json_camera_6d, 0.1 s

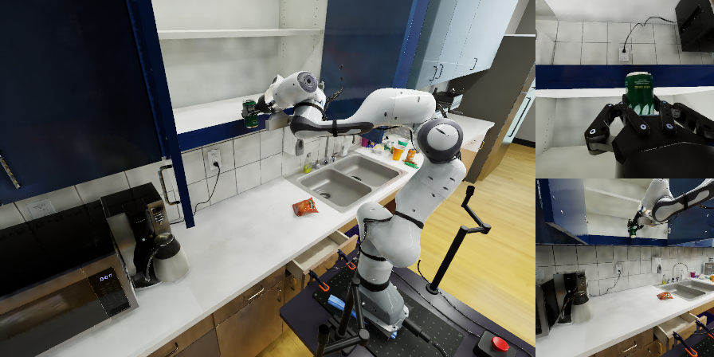R -76 -269 1051, -59 7 81, -75 34 -57, 59. Camera 994, 0 -86 -52
{"arm": {"position": [-0.076, -0.269, 1.051], "rotation": [0.316, 0.938, 0.143, -0.747, 0.339, -0.572], "gripper": 0.059}}

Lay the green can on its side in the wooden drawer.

{"arm": {"position": [-0.054, -0.238, 1.071], "rotation": [0.315, 0.948, 0.045, -0.807, 0.293, -0.512], "gripper": 0.018}}
